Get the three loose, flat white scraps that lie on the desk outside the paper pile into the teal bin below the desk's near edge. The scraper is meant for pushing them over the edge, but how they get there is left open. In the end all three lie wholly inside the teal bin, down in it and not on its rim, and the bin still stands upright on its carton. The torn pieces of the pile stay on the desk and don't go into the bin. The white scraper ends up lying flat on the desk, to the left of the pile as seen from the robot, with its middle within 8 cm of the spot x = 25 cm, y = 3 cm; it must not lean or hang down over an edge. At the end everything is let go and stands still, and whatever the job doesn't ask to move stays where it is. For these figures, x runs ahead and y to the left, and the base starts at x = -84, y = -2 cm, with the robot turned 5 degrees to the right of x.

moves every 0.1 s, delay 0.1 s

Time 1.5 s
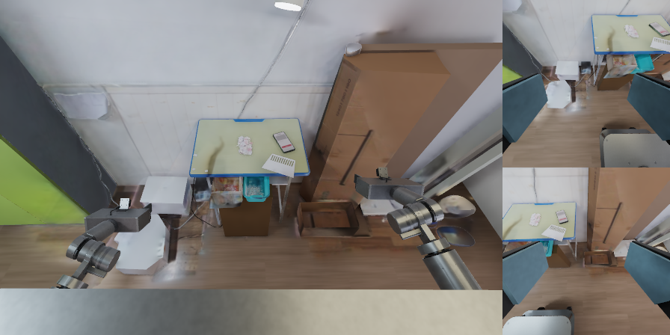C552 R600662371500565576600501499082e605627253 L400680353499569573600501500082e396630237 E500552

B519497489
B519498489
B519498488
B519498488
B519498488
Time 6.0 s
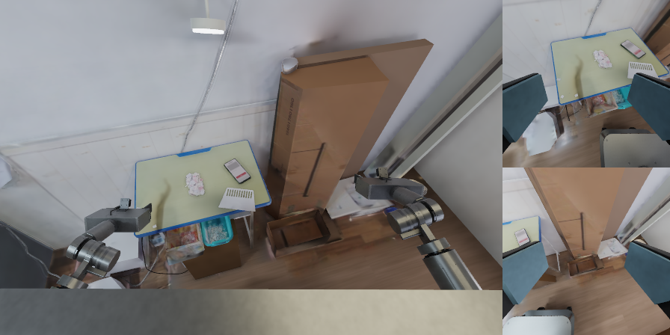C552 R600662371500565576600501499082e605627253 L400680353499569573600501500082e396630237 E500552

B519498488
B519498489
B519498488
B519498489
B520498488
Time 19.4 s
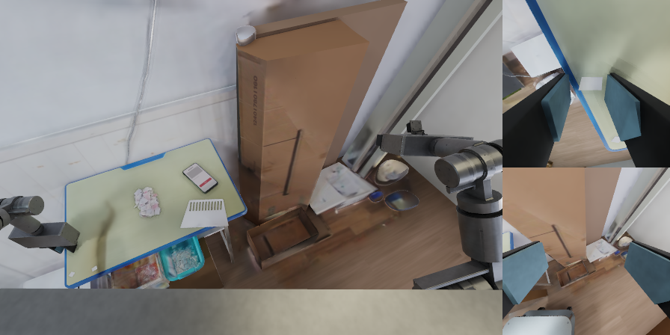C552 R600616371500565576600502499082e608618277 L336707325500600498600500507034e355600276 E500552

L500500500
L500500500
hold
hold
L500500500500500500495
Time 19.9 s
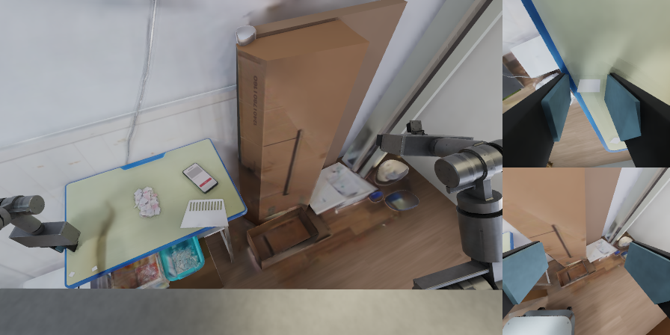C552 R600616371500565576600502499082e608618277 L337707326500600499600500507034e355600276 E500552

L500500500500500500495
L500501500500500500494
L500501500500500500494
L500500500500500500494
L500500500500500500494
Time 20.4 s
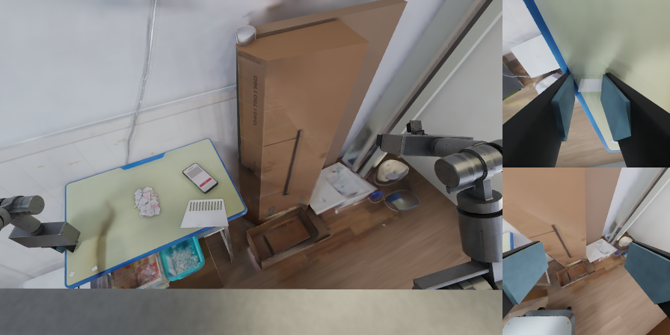C552 R600616371500565576600502499082e608618277 L337707326500600499600500507025e355600276 E500552

L500501500500500500494
L500500500500500500494
L500500500500500500494
L500500500500500500494
L500500500500500500494
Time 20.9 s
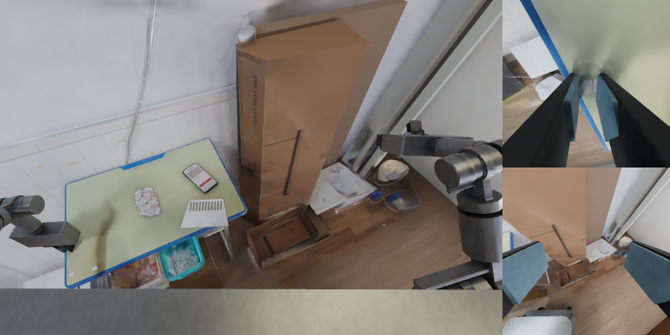C552 R600616371500565576600502499082e608618277 L337707326500600499600500506016e355600276 E500552

L500501500500500500495
L500501500500500500495
L500500500500500500495
L500500500500500500495
L500500500500500500495
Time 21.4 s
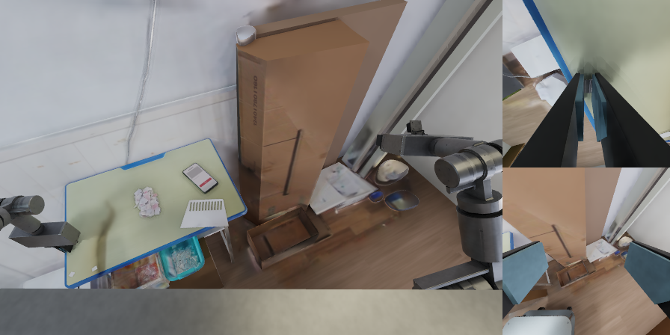C552 R600616371500565576600502499082e608618277 L337707326500600499600500507006e355600276 E500552

L500500500500500500495
L500500500500500500495
L500501500500500500495
L500499500500500500507
L500496500
L501493500
L499490499500500500507
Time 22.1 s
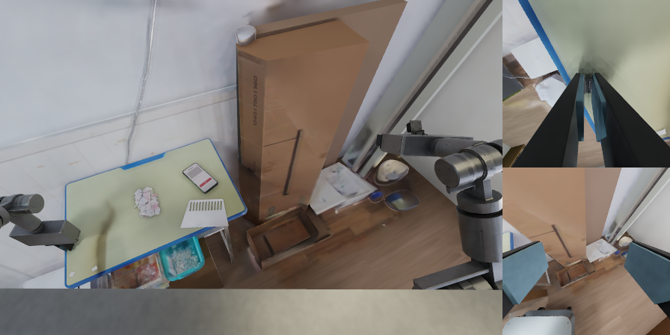C552 R600616371500565576600502499082e608618277 L337705327500600499600500506006e354599276 E500552

L499485500
L499481500
L499488500
L499497499
hold
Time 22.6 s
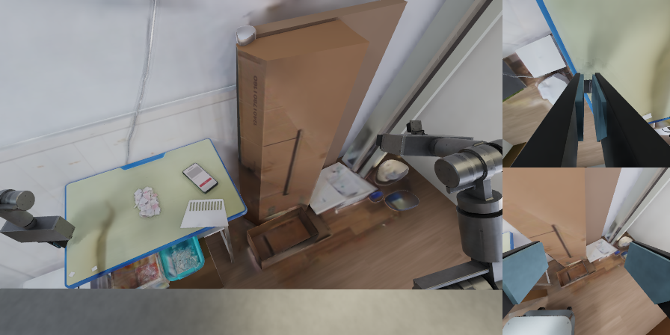C552 R600616371500565576600502499082e608618277 L337698327500600499600500506007e349597272 E500552

hold
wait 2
L506502501e502502502
L522505503498501500500e507505505
L544508504496503499500e513509509
L564510505496504499500e519512511
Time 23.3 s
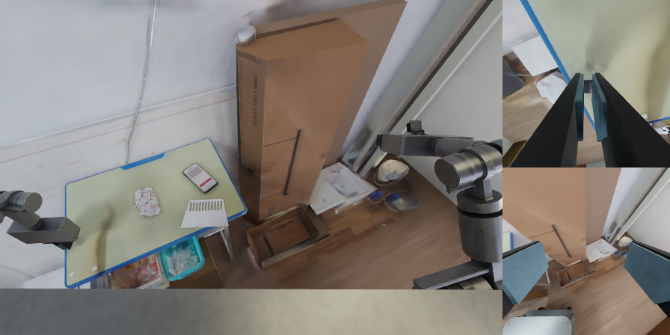C552 R600616371500565576600502499082e608618277 L343700326500600496600500506007e352599273 E500552

L578508506497505500500e524514513
L588505505497506500500e528515515
L593500505499506500500e532515517
L594495504501505500500e533513516
L590491501503505500500e533511515
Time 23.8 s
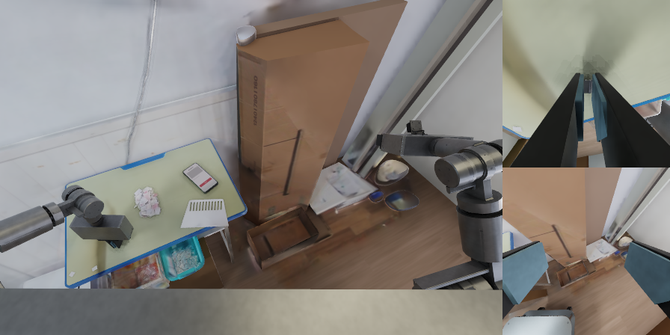C552 R600616371500565576600502499082e608618277 L386703328499600492600501498007e365606280 E500552

L582487500504505500500e531509513
L569486499504504499500e527507511
L552487498504502498500e520504508
L531492498e512502504
L511497499e505501502
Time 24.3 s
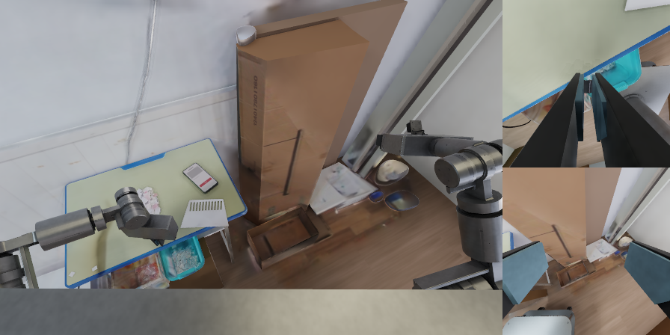C552 R600616371500565576600502499082e608618277 L422696328500600498600500492007e378610286 E500552

L502500500
hold
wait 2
L504504497
L507508494
L507507495
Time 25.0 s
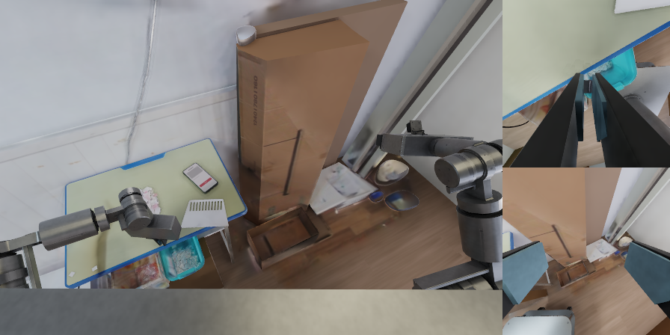C552 R600616371500565576600502499082e608618277 L424696328500600499600500492007e380611286 E500552

L507507495e514517485
L508508494e518520481
L511511490
L508508494
L507509495e513511488
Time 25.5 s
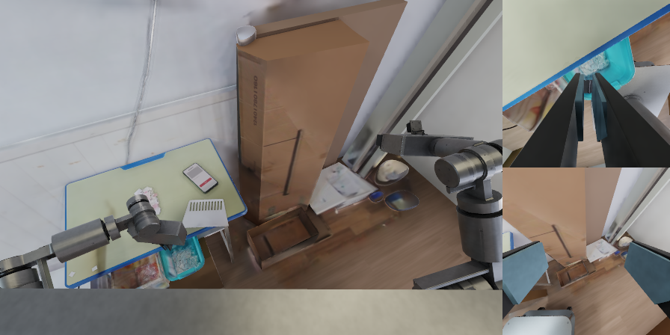C552 R600616371500565576600502499082e608618277 L428700325500600499600500492007e386616280 E500552

L507511494e516513486
L508512492
L506510495
L504511496
L503513497e511506492
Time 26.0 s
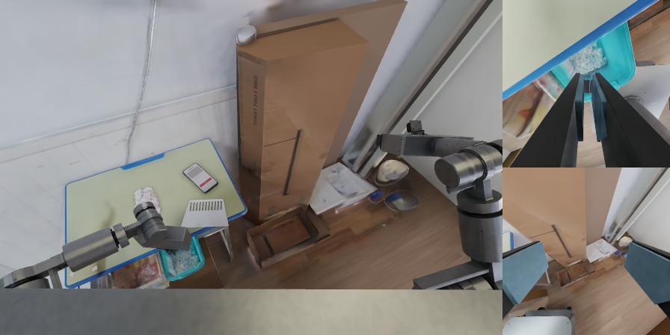C552 R600616371500565576600502499082e608618277 L431705323500600499600500493007e391620276 E500552

L503514497e513507492
L504512497
L502512498
L501513499
L501511499
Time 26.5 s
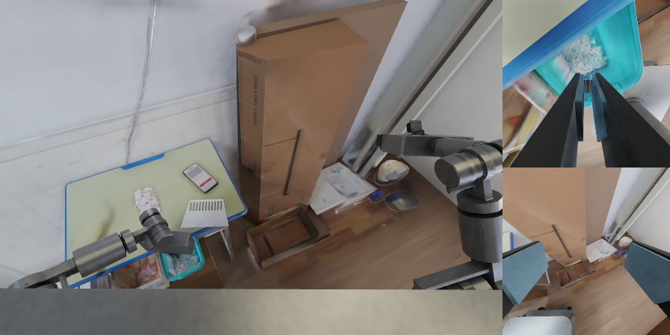C552 R600616371500565576600502499082e608618277 L433712322500600499600500492007e395622274 E500552

L501505499500501500517
L500500499500501500517
L500493500500500500510e501503496
L500487500e500503495
L501474500
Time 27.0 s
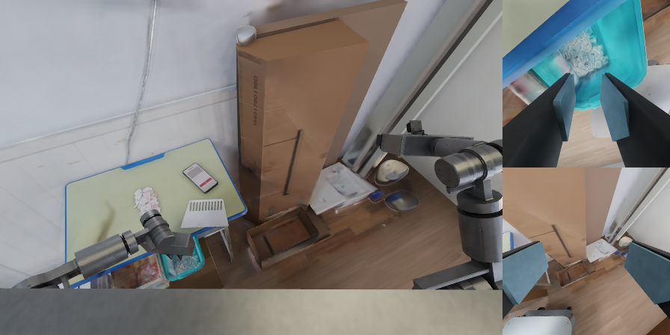C552 R600616371500565576600502499082e608618277 L433712322499600499600500492025e396622274 E500552

L501463500
L500460501
L500460501
L500477501
L501494501
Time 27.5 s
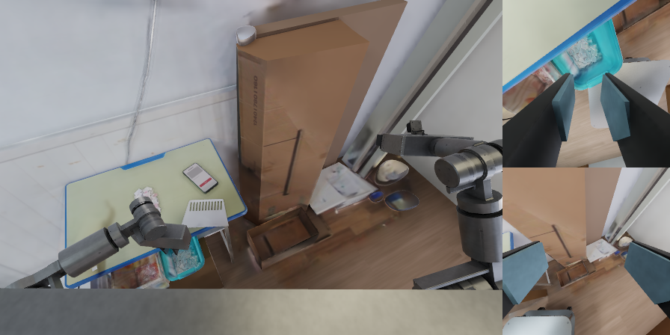C552 R600616371500565576600502499082e608618277 L433694321500600499600500491025e393622273 E500552

hold
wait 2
L498501501500499500500e500501499
L491502504500495500500e498501497
L482503507500490500500e496502495
L472504510500486499500e494502493
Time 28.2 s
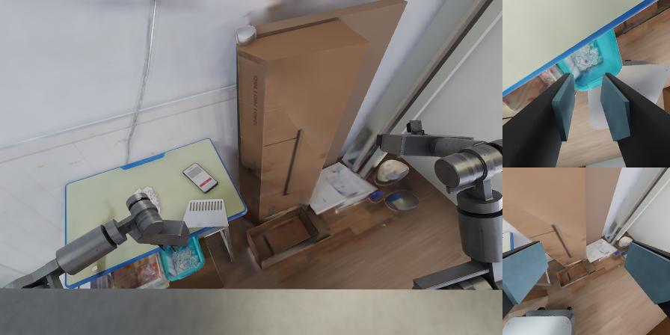C552 R600616371500565576600502499082e608618277 L431693323500600499600500497025e392622273 E500552

L463506510500483499500e492503490
L455507509500480499500e492503488
L448508506499477499500e492503487
L442509502499474500500e492503486
L438510497500473500500e492503484
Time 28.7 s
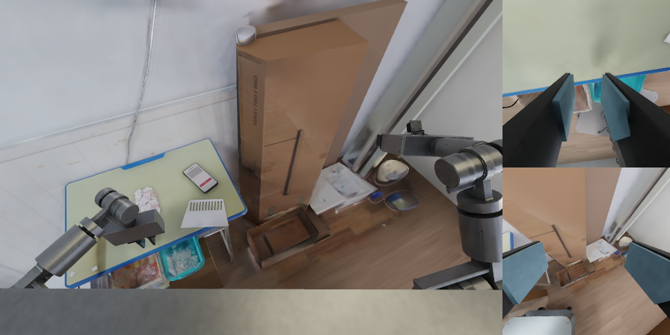C552 R600616371500565576600502499082e608618277 L408696327502600499594498533025e388623267 E500552

L434510490500473500500e492503482
L433510484499473500500e493503483
L436509479499473500500e494502484
L440508474500474501500e495502483
L444508471500476501500e496502484
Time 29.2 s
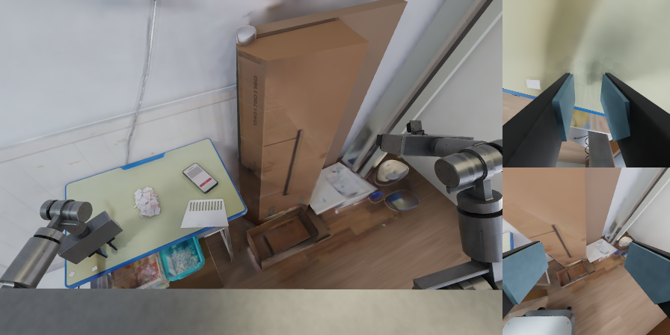C552 R600616371500565576600502499082e608618277 L374701320502600500567499574025e385625259 E500552

L451507469499479501500e497501486
L459505471499482501500e497501489
L467504475500485500500e498501490
L477503481500489500500e499501493
L487502488500493500500e500501496
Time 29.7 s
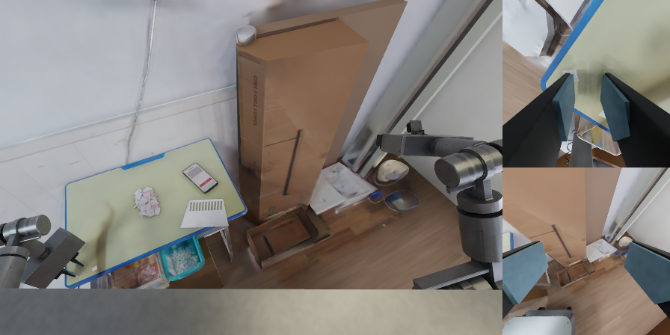C552 R600616371500565576600502499082e608618277 L352704306501600500538500593025e383625252 E500552

L495501496e500501498
hold
hold
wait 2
L499501500
L499502500
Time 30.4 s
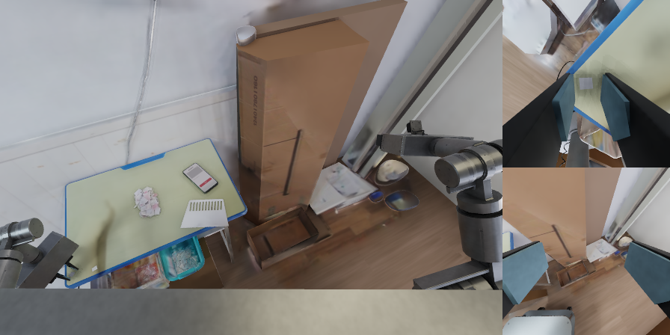C552 R600616371500565576600502499082e608618277 L350704304501600500534500594025e383625251 E500552

L499502500
L499503500
L499502500
L499502500
L500502500
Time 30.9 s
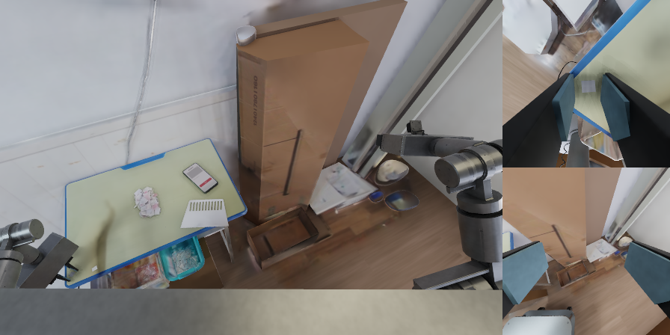C552 R600616371500565576600502499082e608618277 L349705304501600499533500594025e383625251 E500552

L500502500
hold
L500502500
L500502500
L499502500
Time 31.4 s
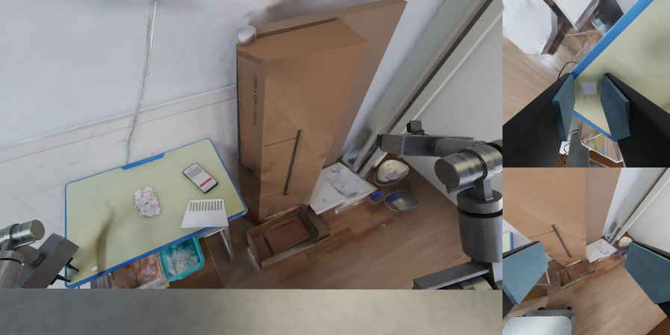C552 R600616371500565576600502499082e608618277 L349706303501600499533500594025e383625251 E500552

L499502500
L500502500
L500500500
hold
hold
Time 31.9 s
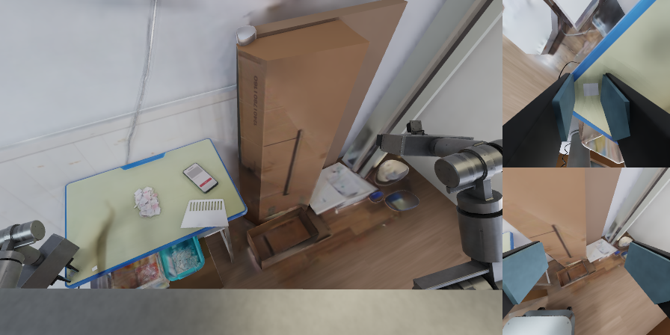C552 R600616371500565576600502499082e608618277 L349707303501600499534501594025e382625251 E500552

hold
L500500500500500500495
L500500500500500500495
L500501500500500500494
L500501500500500500494
L500500500500500500494
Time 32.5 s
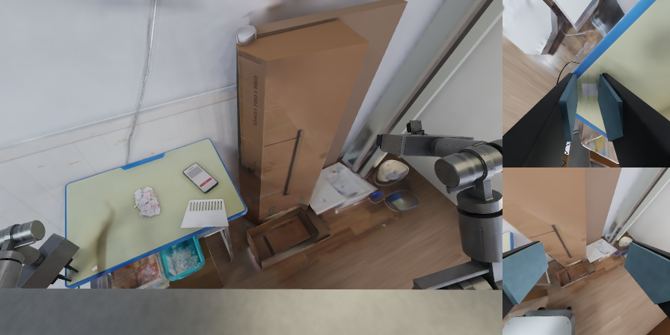C552 R600616371500565576600502499082e608618277 L349707303501600499534500594019e382625251 E500552

L500500500500500500494
L500500500500500500494
L500500500500500500495
L500501500500500500495
L500501500500500500495
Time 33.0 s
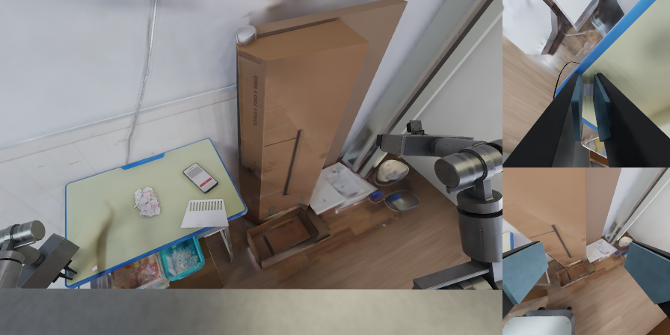C552 R600616371500565576600502499082e608618277 L349707303501600499534500594010e382625251 E500552

L500500500500500500495
hold
hold
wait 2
L500498500500500500507
L500496500
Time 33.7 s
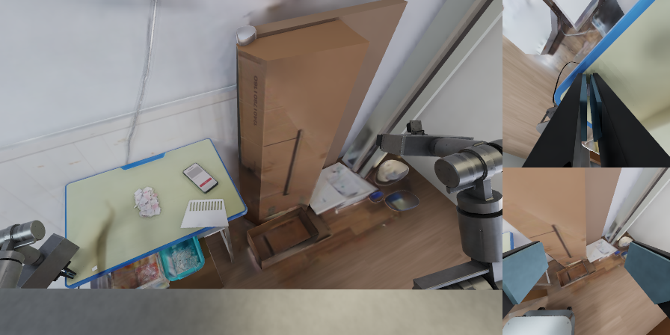C552 R600616371500565576600502499082e608618277 L349707304501600499534500594003e382625251 E500552

L500493500
L500490500
L500493501
hold
hold
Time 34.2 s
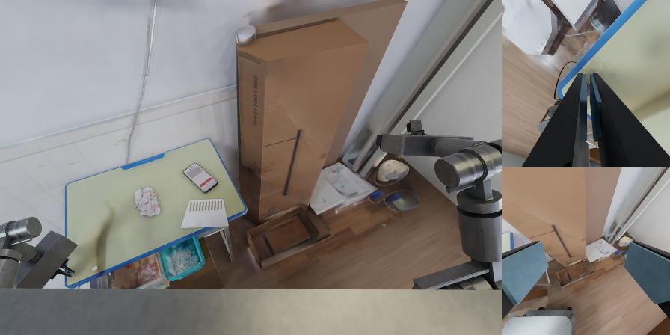C552 R600616371500565576600502499082e608618277 L349703304501600500534500594003e382625251 E500552

hold
L502501502e500500501
L509501508500503500500e500500503
L518500516500507500500e500500506
L528499523500510499500e501499509
L537499528501512499500e501499512
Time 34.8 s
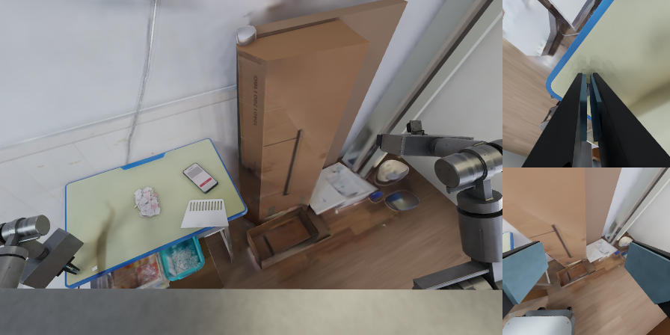C552 R600616371500565576600502499082e608618277 L354704308500600499540501592003e382625253 E500552

L544498531501514499500e502499514
L551498530500516499500e503498516
L557497528500517500500e504498517
L562496524501518500500e505498517
L564496519501518500500e506497517
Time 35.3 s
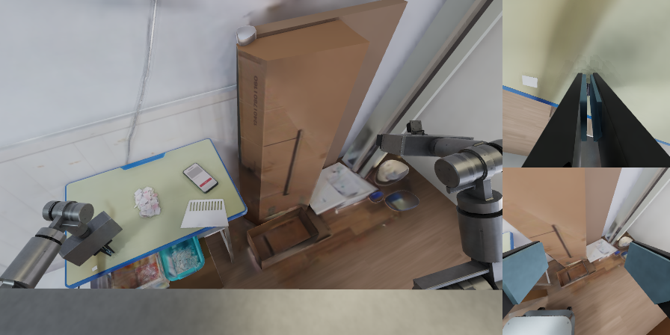C552 R600616371500565576600502499082e608618277 L380703323502600499564500577003e384624261 E500552

L564497513500518500500e506497518
L562497507500518500500e507496518
L558497502500518501500e508497516
L552497496500517501500e508497515
L546497493500515501500e507497512
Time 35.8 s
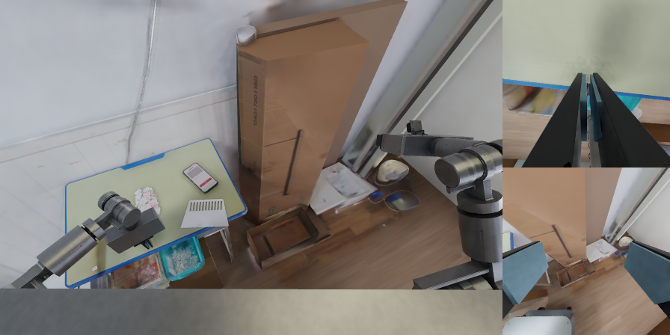C552 R600616371500565576600502499082e608618277 L413701327501600499585500552003e388622270 E500552

L538499491500513501500e507497511
L530499492500510501500e505498509
L521500493500507501500e504498506
L512500496500505500500e502499503
L504500498e501500501
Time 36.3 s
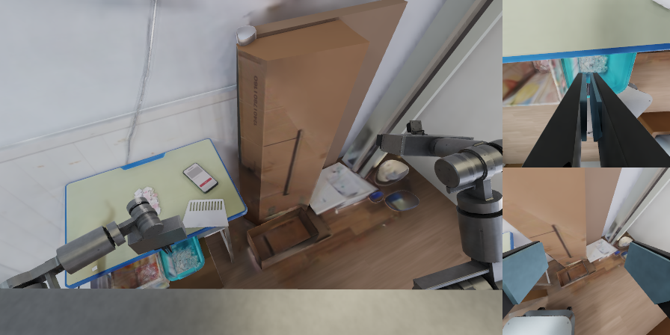C552 R600616371500565576600502499082e608618277 L429700323499600498593501536003e391621274 E500552

hold
hold
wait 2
L503505498
L506510496
L505512496
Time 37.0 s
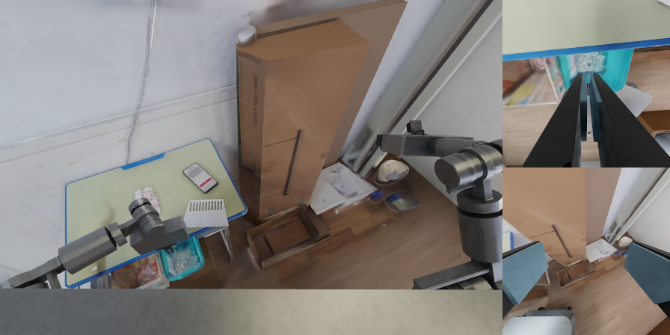C552 R600616371500565576600502499082e608618277 L430701323500600499594500535003e391621274 E500552

L504513497
L503514497
L502508498
L501508499
L501512499
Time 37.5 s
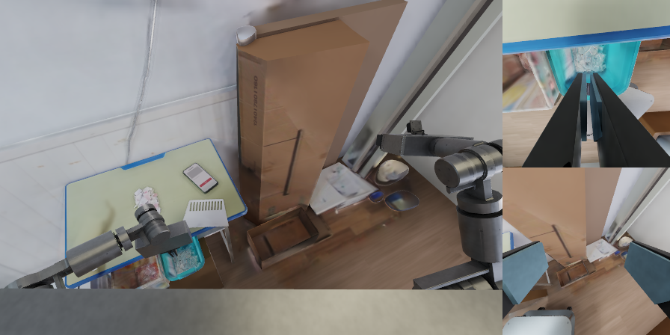C552 R600616371500565576600502499082e608618277 L432707322500600499594500535003e394622274 E500552

L500514499
L500509499
L500509499
L501513500
L500509500
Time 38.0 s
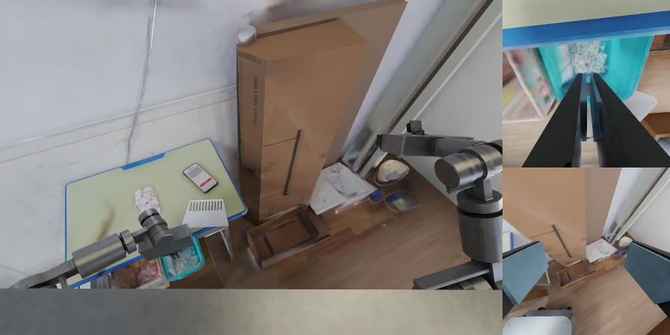C552 R600616371500565576600502499082e608618277 L432712322500600499594500535003e395622274 E500552

L500502500500500500521
L500499500500500500521
L500493500500500500513
L500487500e499502496
L500474500e495502496
